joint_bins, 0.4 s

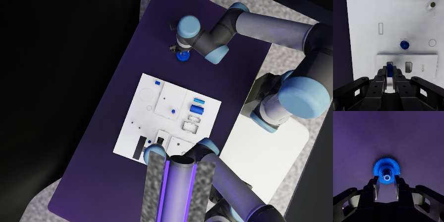R joints -194 -83 126 -134 -91 36, 456 -234 82, 0 -1 -100, -77 -64 1, 25. L joints -206 -89 139 -141 -90 -31, 382 215 56, 1 0 -100, 9 -100 0, 9. Camera 373 134 1343, 3 -7 -100, -91 -42 0

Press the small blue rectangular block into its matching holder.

128 128 128 128 128 128 76 129 131 128 125 128 129 1
